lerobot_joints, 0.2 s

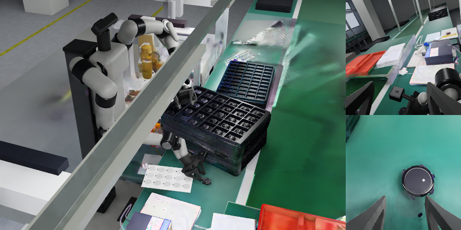R joints 21 -5 -13 -107 -6 45 12, 489 -91 19, 71 -3 -71, -3 -100 0, 45. L joints -56 63 -93 -104 28 -50 -2, 357 44 309, 34 -94 0, -88 -32 -35, 59. Camera 836 -1455 1327, -28 78 -56, 94 34 0
{"right_j1.pos": 20.9, "right_j2.pos": -5.3, "right_j3.pos": -13.0, "right_j4.pos": -107.1, "right_j5.pos": -5.6, "right_j6.pos": 45.3, "right_j7.pos": 12.2, "right_grip.pos": 50, "left_j1.pos": -56.4, "left_j2.pos": 62.8, "left_j3.pos": -93.2, "left_j4.pos": -103.9, "left_j5.pos": 27.6, "left_j6.pos": -49.7, "left_j7.pos": -2.0, "left_grip.pos": 66}

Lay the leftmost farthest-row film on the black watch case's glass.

{"right_j1.pos": 20.7, "right_j2.pos": -5.1, "right_j3.pos": -12.7, "right_j4.pos": -106.5, "right_j5.pos": -5.6, "right_j6.pos": 44.5, "right_j7.pos": 11.7, "right_grip.pos": 51, "left_j1.pos": -56.4, "left_j2.pos": 62.8, "left_j3.pos": -93.2, "left_j4.pos": -103.9, "left_j5.pos": 27.6, "left_j6.pos": -49.7, "left_j7.pos": -2.0, "left_grip.pos": 66}
